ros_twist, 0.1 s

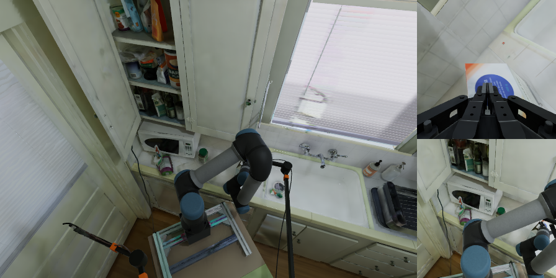R 249 -516 195, 62 -57 -54, -76 -24 -61, 1. Camera -411 96 1433, 60 -27 -75, -41 -91 0

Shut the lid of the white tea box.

twist: {linear: {x: 0.030, y: 0.017, z: -0.028}, angular: {x: 0.04, y: 0.08, z: 0.05}}
gripper: {position: 0.000}
